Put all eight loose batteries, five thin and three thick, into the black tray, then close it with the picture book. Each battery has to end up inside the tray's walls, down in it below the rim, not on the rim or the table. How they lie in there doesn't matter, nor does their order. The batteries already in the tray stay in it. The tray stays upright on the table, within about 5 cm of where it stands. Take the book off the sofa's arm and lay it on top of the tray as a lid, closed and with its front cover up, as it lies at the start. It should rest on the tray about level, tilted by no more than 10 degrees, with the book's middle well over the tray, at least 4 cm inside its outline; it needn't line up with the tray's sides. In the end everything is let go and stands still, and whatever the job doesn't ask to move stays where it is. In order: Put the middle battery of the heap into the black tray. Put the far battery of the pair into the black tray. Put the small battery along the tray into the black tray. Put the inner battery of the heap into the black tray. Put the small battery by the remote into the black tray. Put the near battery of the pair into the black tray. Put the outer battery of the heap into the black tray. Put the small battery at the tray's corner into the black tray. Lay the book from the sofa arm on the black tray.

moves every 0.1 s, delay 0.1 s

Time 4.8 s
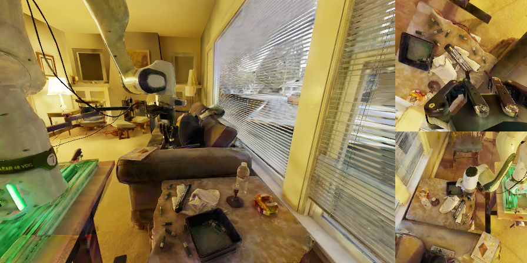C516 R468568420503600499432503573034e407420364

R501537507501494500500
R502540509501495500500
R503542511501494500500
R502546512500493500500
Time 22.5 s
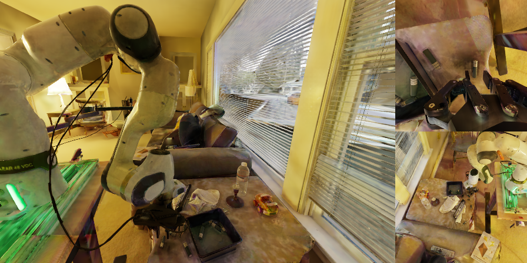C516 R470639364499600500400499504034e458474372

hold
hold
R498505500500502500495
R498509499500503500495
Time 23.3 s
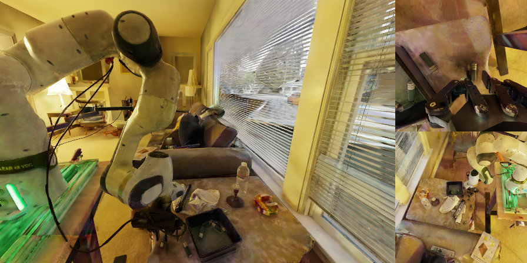C516 R469641363500600500400500507029e458477373

R501511502
R501511502
R501509502
R501507502
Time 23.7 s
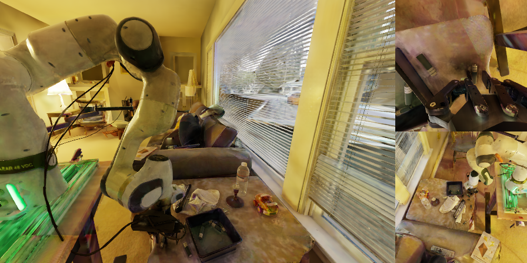C516 R469644363500600500400500507029e459480373

R501504502
R501503502
R501502503
R501501503
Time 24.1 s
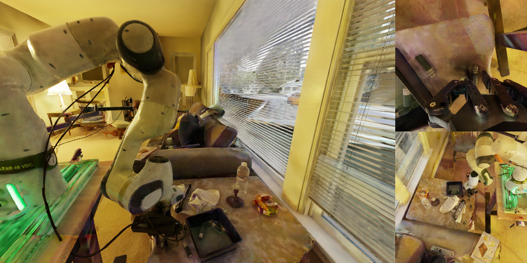C516 R469645363500600500400500507029e459481374

R500501502
hold
hold
hold
R500500500500501500471
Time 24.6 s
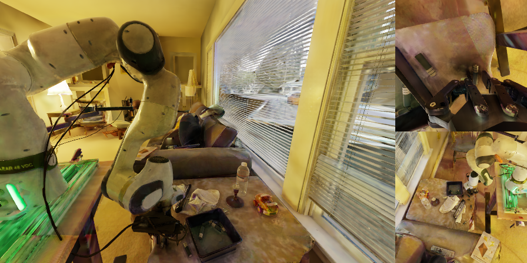C516 R470645363500600500400500507029e459481374

R500500500500501500471
R500500500500501500475
R500500500500500500484
R500500500500500500491
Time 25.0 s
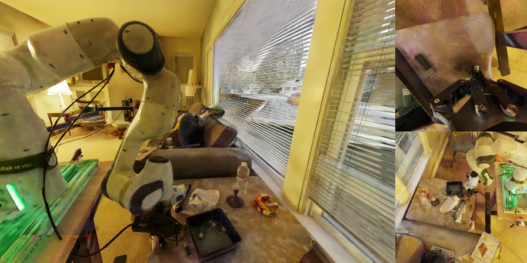C516 R470645363500600500400500508009e459481374

R500500500500500500491
R500500500500500500491
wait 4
R500488500
R500476500
R505455500500498500491
R509436498500496500491
R520438494500495501491
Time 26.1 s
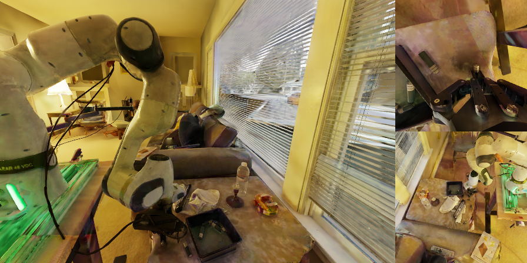C516 R471642365501600501400501507009e458478372

R529446489499495501491
R534458488499495501491
R538472487499494501491
R542483488498493501491
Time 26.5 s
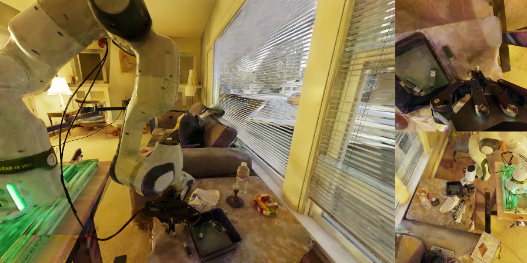C516 R480629364501600502400501505009e457464359

R544490489498493501491
R546494490498493501491
R547496490498493501491
R547498491498493501491
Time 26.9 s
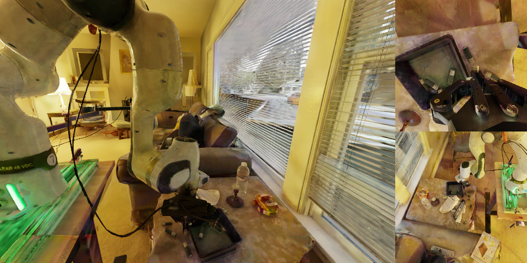C516 R494626362501600501400501501009e457461344

R545508492499493501491
R541517493499492502491
R536522494499493502491
R524528495500494502491
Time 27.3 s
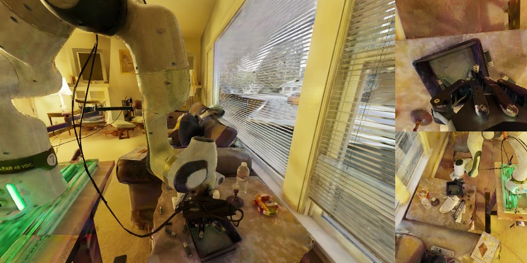C516 R508627360501600501400501496009e457465336

R513529496500495502491
R505528497499496502491
R502523497499496502491
R502518496499496501491
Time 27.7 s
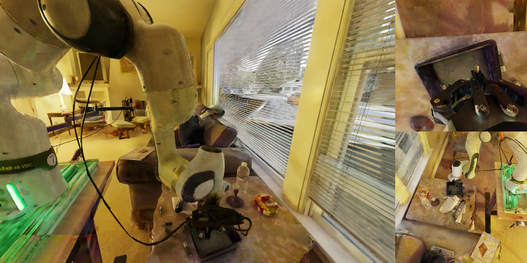C516 R512634360501600501400501494009e460473334

R503514495498496501491
R503511495498497500491
R502511495498497500491
R502511495498496500491
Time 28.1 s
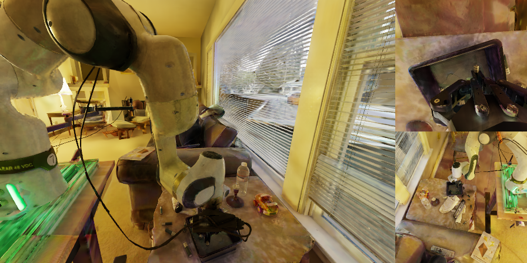C516 R512638360500600502400500494009e461477334

R502510494498496500491
R502508494498496500491
R502505494498496500491
R502503494498496500491
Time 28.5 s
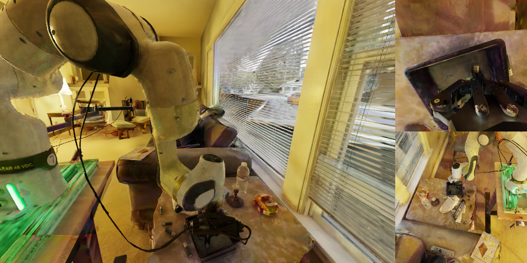C516 R512641361500600502400500494009e462479334

R502501494498496500491
R501501494498496500491
R501501494498496500491
R500501494498497500491
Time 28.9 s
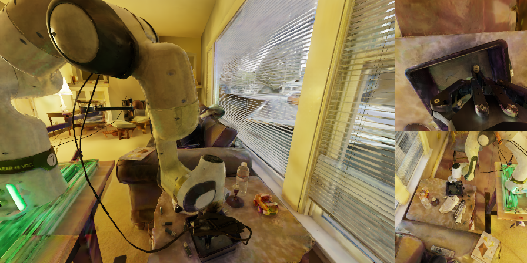C516 R512641360500600502400500493009e462480334

R500501496
R500500498
hold
hold
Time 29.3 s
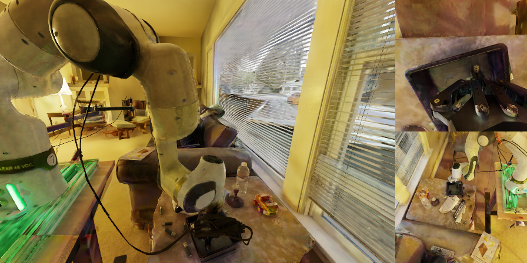C516 R512641359500600501400500491009e462480335

hold
hold
hold
R499499499499500500514
R499499499500500500512
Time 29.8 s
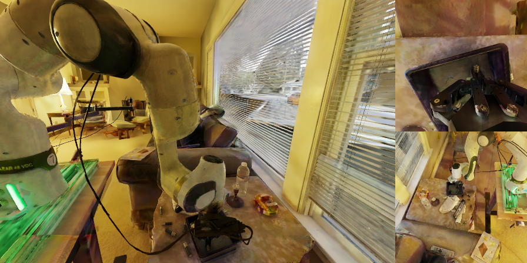C516 R512641359500600501400500491009e462480335

R499499500500500500511
hold
hold
hold
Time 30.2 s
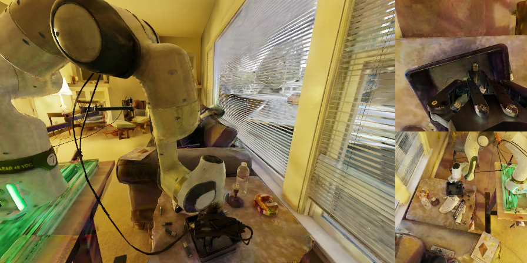C516 R512642359500600500400500491021e462479335

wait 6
R500486500
R500472500
R488457509500499500500
R476446517500497501500
R463455525500497502514
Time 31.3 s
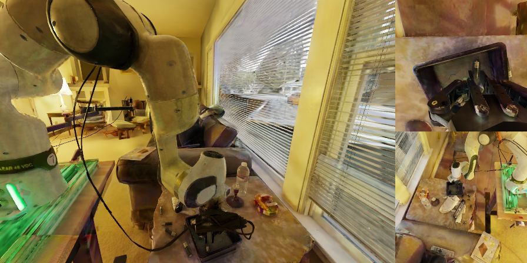C516 R513636360501600501401501489021e461475336

R455468528499497502514
R452481530499498501511
R464490523
R467494522
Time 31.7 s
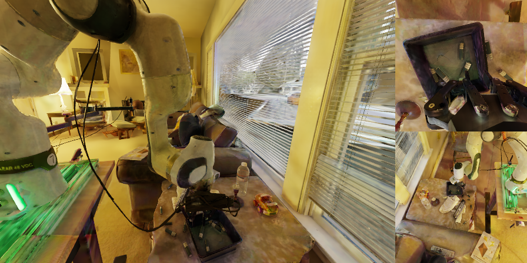C516 R502628369499600500401499485035e458465341

R468495523501500499500
R465495526501499499500
R473494520
R472493522
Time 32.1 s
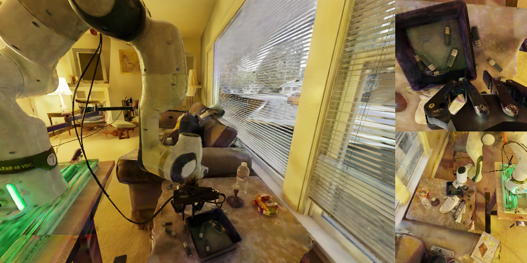C516 R492628376499600500401499483035e457463350

R472493524501499498500
R467493527
R473494521
R472494523500499499500
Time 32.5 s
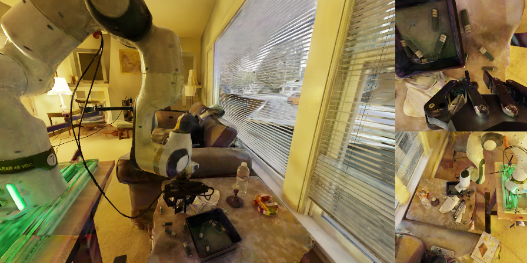C516 R483628383499600500402499481035e456461360

R471494524
R467494527501498499500
R474494521
R472495523
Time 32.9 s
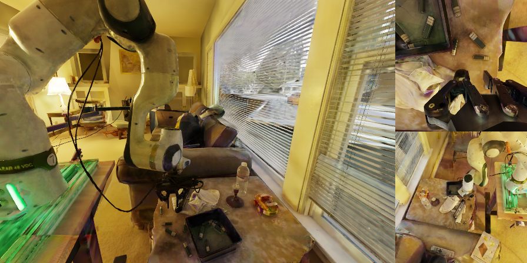C516 R474627391499600499402499478035e452461373

R471496524501500500500
R468497526501500500500
R474497521
R480506516501500499500
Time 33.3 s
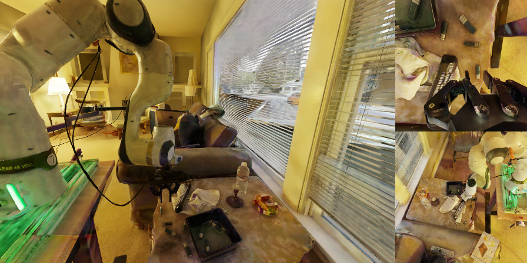C516 R465627399499600499403499476035e447460383

R486513511
R489519508501500499500
R491522507
R495519505
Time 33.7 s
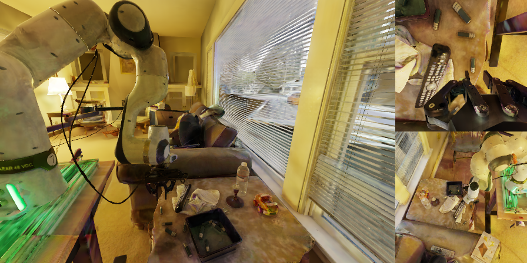C516 R460629402500600499404500474035e442462392

R500519504
R504518503
R505518503
R505518503
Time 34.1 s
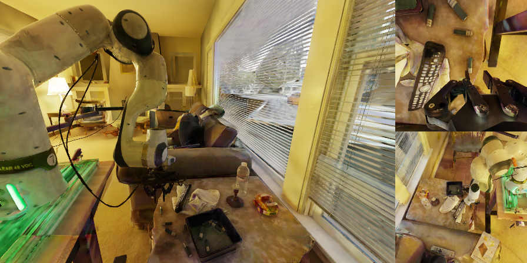C516 R458632403499600499404499473035e442466396

R505519504
R504519504
R504517504
R504514504
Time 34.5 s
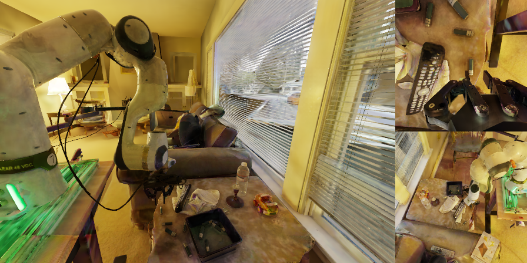C516 R458635403499600499404499474035e442469397

R504511504
R504509503
R504508503
R504507503
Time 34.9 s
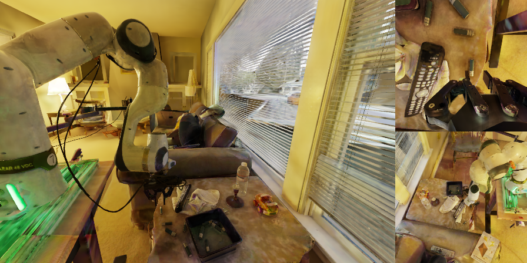C516 R459636403500600499404499474035e442471398

R503507503
R501505502
R501503501
hold
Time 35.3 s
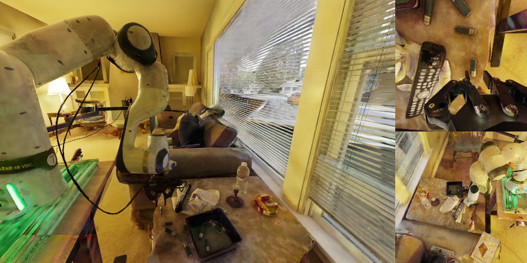C516 R459638404500600500403500475035e442472399

hold
hold
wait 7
R499504498500499501494
R499508497500499501494
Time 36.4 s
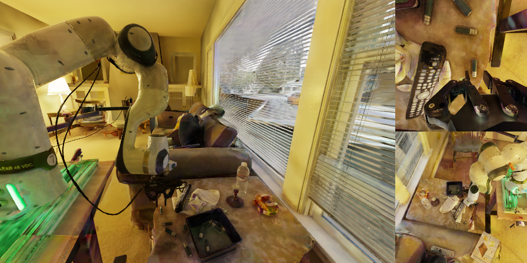C516 R460639404500600500403500475034e442473399

R499512496500498501500
R500513495
R501515496
R501515498
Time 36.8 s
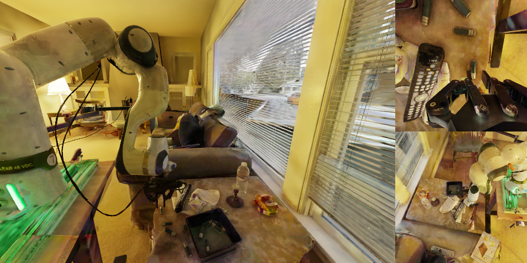C516 R459640403500600500403500475028e443474399

R502516499
R502516499
R502515500
R502512500
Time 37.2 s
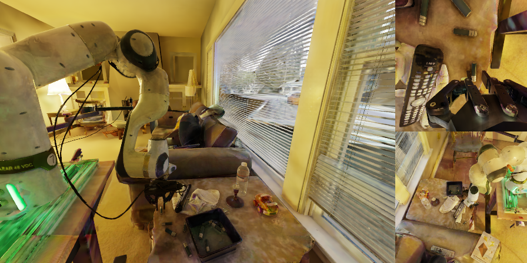C516 R459643402500600499403499474028e443477400

R502509500
R501507500
R501506500
R501505500
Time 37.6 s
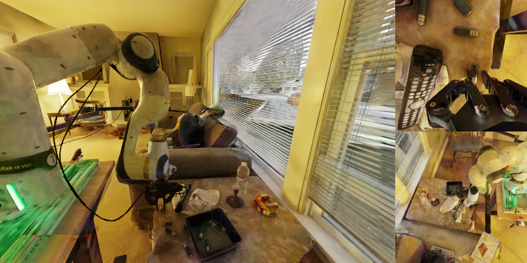C516 R459644402500600500403500474028e443479400

R501504499
R501502500
R500501500
hold
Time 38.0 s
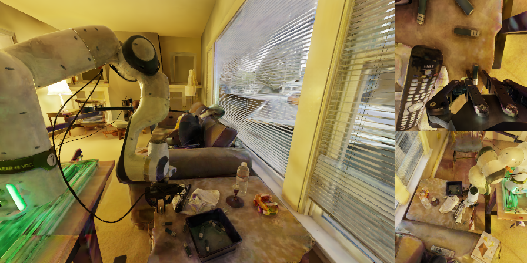C516 R459645402500600500404500473028e444480400

hold
hold
hold
R499499500500500500472
